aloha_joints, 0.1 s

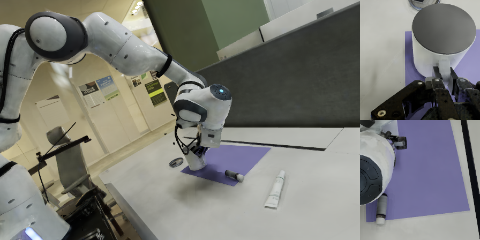R joints -24 50 10 -101 45 125 38, 588 -11 77, -1 70 -71, 100 0 -1, 15. Camera 180 -693 407, 48 86 -19, 77 -51 -39
[-0.421, 0.879, 0.174, -1.756, 0.778, 2.176, 0.661, 0.17]

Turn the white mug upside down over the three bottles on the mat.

[-0.421, 0.888, 0.176, -1.748, 0.781, 2.181, 0.658, 0.00]
